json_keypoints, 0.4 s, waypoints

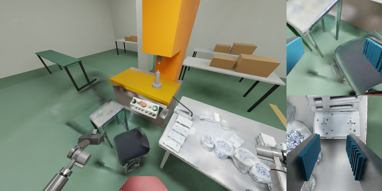R 118 -773 143, -25 -48 -84, -88 48 -1, 33. L 455 369 119, 73 -1 -68, -3 -100 -1, 74. Base. Head 0 39. Camera 56 2 857, 77 0 -63, 0 -100 0
{"right": {"points": [148.1, -716.4, 244.2, 141.4, -786.1, 143.2, 94.7, -760.8, 142.8]}, "left": {"points": [366.6, 370.6, 201.1, 453.3, 322.4, 118.8, 455.8, 416.3, 120.0]}, "base": [0.0, 0.0, 0.000], "head": [0.000, 0.685]}

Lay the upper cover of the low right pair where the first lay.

{"right": {"points": [155.1, -734.0, 148.2, 147.0, -804.3, 47.7, 100.4, -779.0, 47.7]}, "left": {"points": [366.7, 370.5, 201.1, 453.3, 322.3, 118.7, 455.8, 416.2, 120.0]}}
